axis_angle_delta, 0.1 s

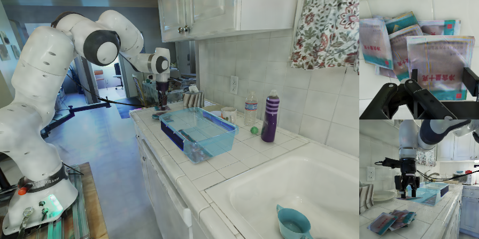R 599 255 95, -8 9 -99, -25 -97 -7, 64. Camera 156 -695 438, 47 79 -38, 84 -53 -7

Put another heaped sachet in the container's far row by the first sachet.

position: -0.2 -0.3 0.3; rotation: -0.67 -0.34 -0.66 0.9; gripper: 5.5
